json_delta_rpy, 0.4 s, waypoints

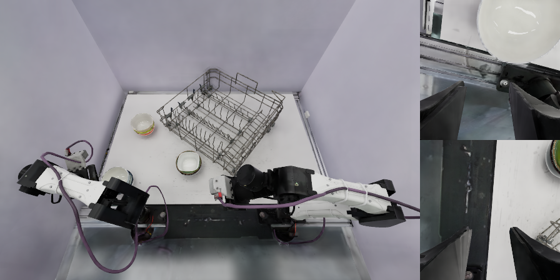R 31 -46 225, 0 70 -72, 100 7 6, 44. L 74 462 164, 34 4 -94, 29 -95 7, 48. Camera -111 10 853, 51 0 -86, 0 -100 0

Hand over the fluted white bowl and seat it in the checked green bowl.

{"right": {"position": {"x": 0.0, "y": -0.1, "z": -0.1}, "grip": 0.52}, "left": {"position": {"x": -0.1, "y": -0.6, "z": 7.6}, "rotation": {"roll": 0.2, "pitch": -0.5, "yaw": -0.7}, "grip": 0.56}}
